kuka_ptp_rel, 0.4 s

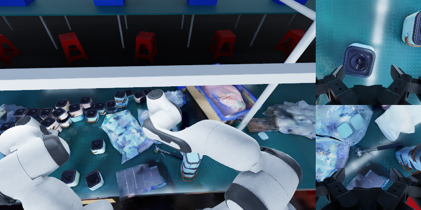R joints 24 -7 10 -126 -5 118 26, 429 -38 303, 4 -10 -99, -58 -81 6, 85. L joints 21 12 18 -129 -6 141 81, 416 642 140, 0 0 -100, -99 -14 0, 85. Camera -61 11 1114, 65 -4 -76, -5 -100 1

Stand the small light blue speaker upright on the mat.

R: PTP_REL {A1 9.61, A2 13.58, A3 2.59, A4 11.69, A5 -2.62, A6 1.78, A7 -7.84}
